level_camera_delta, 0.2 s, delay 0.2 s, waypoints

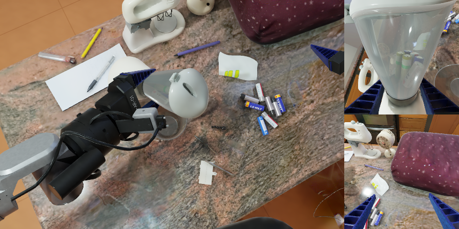R 338 667 355, -50 60 63, 79 2 61, 103. L -33 711 257, 65 36 67, 29 70 -66, 61. Camera 886, 0 97 26, 100 0 0

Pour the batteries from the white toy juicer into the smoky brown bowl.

L492503503502499503459
